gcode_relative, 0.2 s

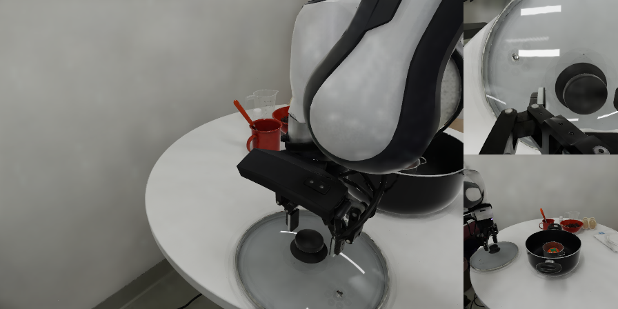R 423 148 61, 1 0 -100, 94 34 1, 70. Camera 141 382 418, 82 -31 -49, -39 -92 -7

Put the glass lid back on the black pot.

G91 G1 X-0.2 Y0.0 Z-0.6 A0.0 B0.0 C0.0 S69.0
